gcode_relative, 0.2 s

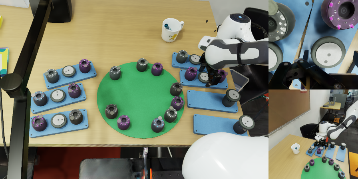R 585 -223 29, -3 2 -100, -99 -17 3, 82. Camera -12 202 877, 53 -10 -84, -5 -100 9

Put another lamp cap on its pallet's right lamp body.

G91 G1 X0.0 Y0.0 Z0.0 A-0.1 B0.2 C0.0 S81.8
